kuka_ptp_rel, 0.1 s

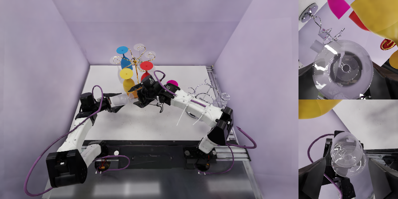R joints 52 98 92 -38 0 106, 267 104 259, 43 58 -69, -62 -36 -70, 73. L joints 8 59 31 -5 55 -106, 274 184 215, 59 -74 -32, 69 25 69, 68. Camera -110 11 858, 51 0 -86, 0 -100 0

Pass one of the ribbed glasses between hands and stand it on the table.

R: PTP_REL {A1 0.06, A2 -0.01, A3 -0.01, A4 -0.04, A5 0.04, A6 0.04}
R: GRIP(74.0)
L: PTP_REL {A1 -0.01, A2 -0.09, A3 -0.09, A4 0.05, A5 0.00, A6 -0.01}
L: GRIP(57.9)
